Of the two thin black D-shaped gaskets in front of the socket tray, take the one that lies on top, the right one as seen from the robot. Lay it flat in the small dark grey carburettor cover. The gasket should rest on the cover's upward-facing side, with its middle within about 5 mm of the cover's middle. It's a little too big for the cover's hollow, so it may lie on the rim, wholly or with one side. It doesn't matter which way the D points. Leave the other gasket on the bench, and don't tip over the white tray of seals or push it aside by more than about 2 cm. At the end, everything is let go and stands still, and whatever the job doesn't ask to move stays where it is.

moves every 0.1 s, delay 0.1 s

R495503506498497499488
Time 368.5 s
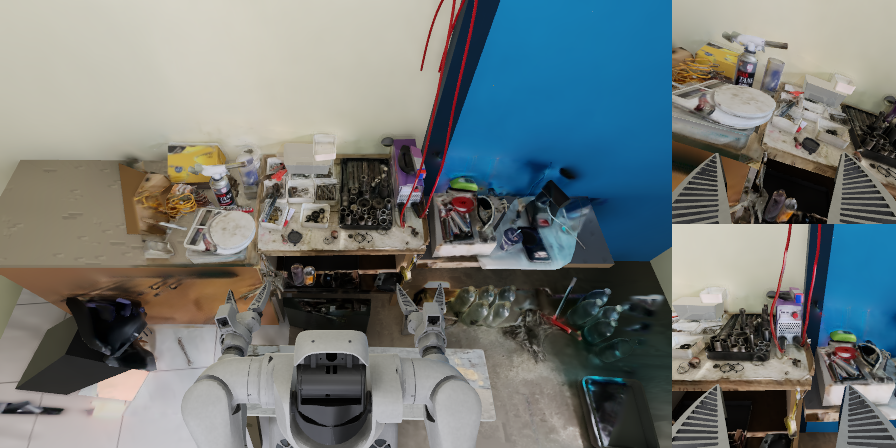C557 R561786376502538593600495499119e537733218 L430790381501540592595470512119e443733219

R491506513495494497488
R484507522492491495483
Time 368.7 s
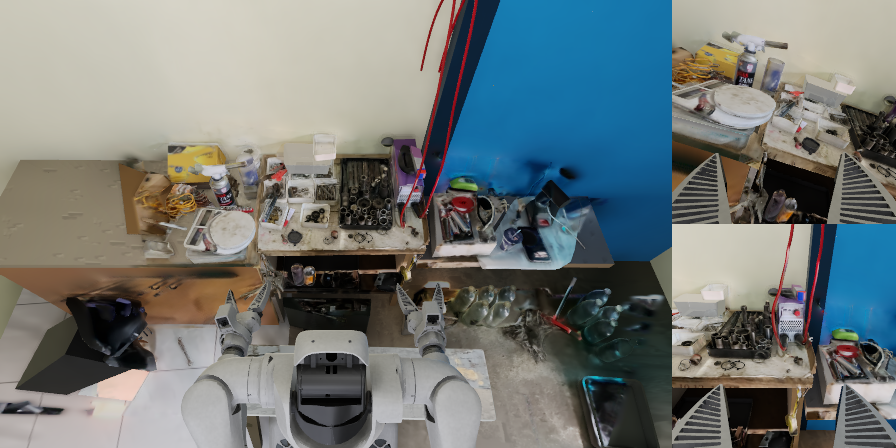C557 R560788377500541591600494503106e539738220 L430790381501540592595470512119e443733219

R480508529491488494490
R486502522495491496495
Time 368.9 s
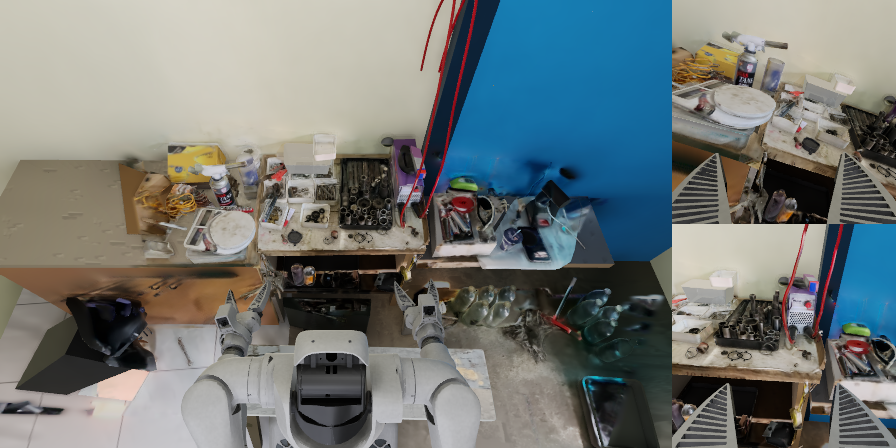C557 R556791382494549587599491512095e545748226 L430790381501540592595470512119e443733219

R486501523495491496489
R481508526492489495489
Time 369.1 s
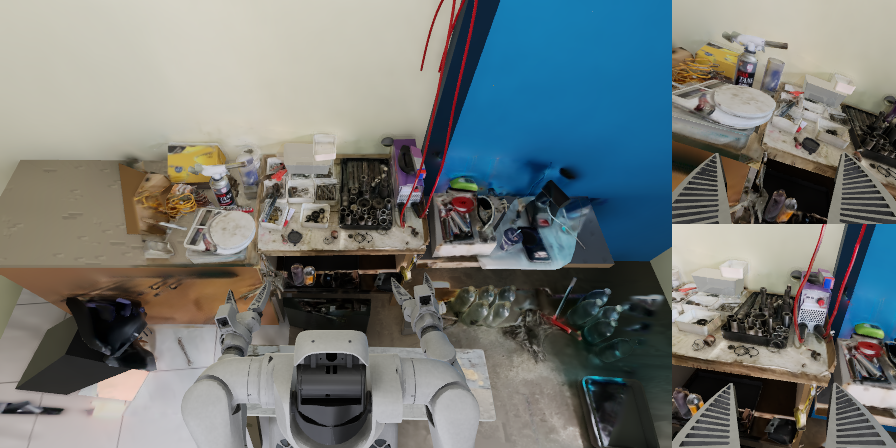C557 R554793385491552585598489517089e552759236 L430790381501540592595470512119e443733219

R487502523495492495495
R486501524495491495490
